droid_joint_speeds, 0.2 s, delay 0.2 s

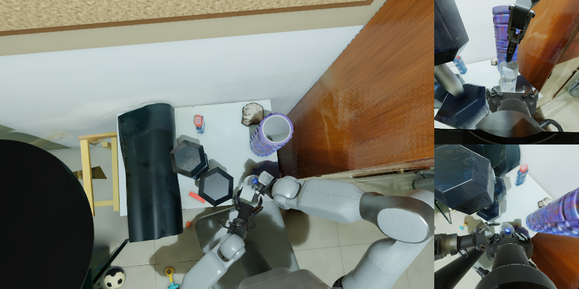R joints 75 70 -125 120 144 -21 13, 402 -94 194, 19 16 -97, 63 -78 0, 24. L joints 53 -56 29 -118 -37 33 -28, 368 -77 98, 63 -56 -54, -64 -76 3, 89. Camera 404 78 1421, 16 -5 -99, -30 -95 0

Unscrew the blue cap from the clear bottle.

[-0.05, 0.01, -0.01, 0.01, -0.01, 0.05, 0.02, 1.00, -0.29, 0.01, 0.29, 0.16, -0.24, -0.19, -0.16, 0.00]
